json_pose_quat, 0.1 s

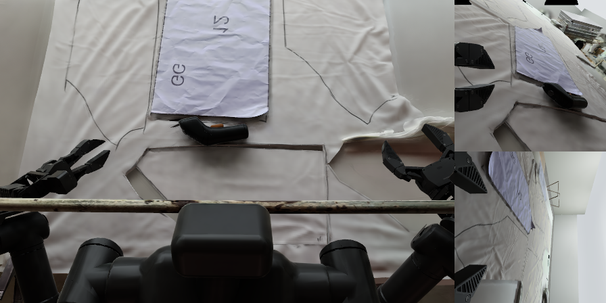R 376 -443 217, 89 38 -25, 40 -92 2, 108. L 360 342 97, 71 -52 -48, -68 -31 -67, 27. Camera 16 -15 1096, 32 0 -95, 1 -100 0
{"right": {"position": [0.376, -0.443, 0.217], "rotation": [0.117, -0.772, -0.166, -0.602], "gripper": 0.108}, "left": {"position": [0.360, 0.342, 0.097], "rotation": [0.058, -0.629, 0.587, -0.506], "gripper": 0.027}}

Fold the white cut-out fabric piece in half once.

{"left": {"position": [0.352, 0.325, 0.082], "rotation": [0.081, -0.594, 0.643, -0.476], "gripper": 0.026}}
